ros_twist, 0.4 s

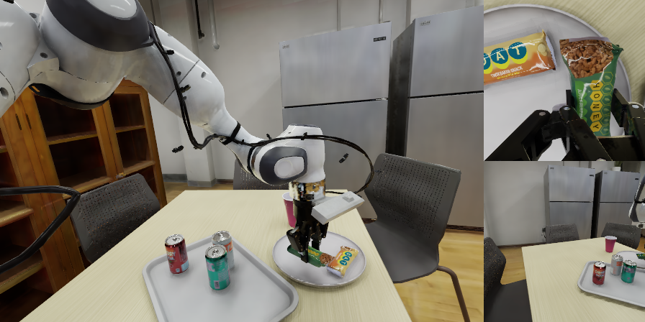R 557 -315 67, -1 0 -100, -77 63 0, 39. Camera -16 -340 474, 92 30 -23, 29 -95 -10

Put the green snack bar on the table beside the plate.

twist: {linear: {x: 0.001, y: 0.001, z: 0.001}, angular: {x: 0.00, y: 0.00, z: 0.00}}
gripper: {position: 0.039}
